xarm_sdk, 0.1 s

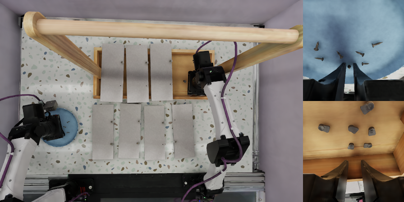R 416 -263 35, -5 -5 -100, -8 -99 6, 22. L 245 348 16, -3 -1 -100, 17 -98 0, 15. Camera 378 -20 900, 1 -6 -100, -2 -100 5
right.set_servo_cartesian([415.6, -262.7, 35.4, 176.8, 2.5, -5.0])
right.set_gripper_position(217)
left.set_servo_cartesian([244.5, 347.6, 16.4, 179.9, 1.5, 10.0])
left.set_gripper_position(143)

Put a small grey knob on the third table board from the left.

right.set_servo_cartesian([439.5, -259.9, 32.3, 179.6, -3.0, -4.4])
right.set_gripper_position(219)
left.set_gripper_position(146)
